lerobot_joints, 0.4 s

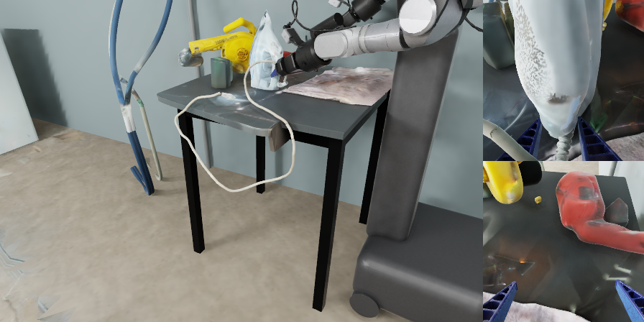R joints 25 -11 8 -135 -12 49 -93, 334 -212 126, 79 13 -60, 15 -99 -2, 103. L joints 14 13 -23 -105 7 15 95, 370 88 60, 83 -36 -43, -39 -92 0, 39. Camera -182 1142 357, 49 -73 -47, -84 -55 -3
{"right_j1.pos": 25.0, "right_j2.pos": -11.3, "right_j3.pos": 7.9, "right_j4.pos": -135.0, "right_j5.pos": -12.3, "right_j6.pos": 49.2, "right_j7.pos": -93.0, "right_grip.pos": 100, "left_j1.pos": 14.1, "left_j2.pos": 12.9, "left_j3.pos": -23.0, "left_j4.pos": -104.7, "left_j5.pos": 7.3, "left_j6.pos": 15.3, "left_j7.pos": 94.8, "left_grip.pos": 38}

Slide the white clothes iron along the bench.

{"right_j1.pos": 25.0, "right_j2.pos": -11.3, "right_j3.pos": 7.9, "right_j4.pos": -135.0, "right_j5.pos": -12.3, "right_j6.pos": 49.2, "right_j7.pos": -93.0, "right_grip.pos": 100, "left_j1.pos": 13.0, "left_j2.pos": 12.1, "left_j3.pos": -25.0, "left_j4.pos": -104.5, "left_j5.pos": 2.1, "left_j6.pos": 16.2, "left_j7.pos": 90.3, "left_grip.pos": 0}
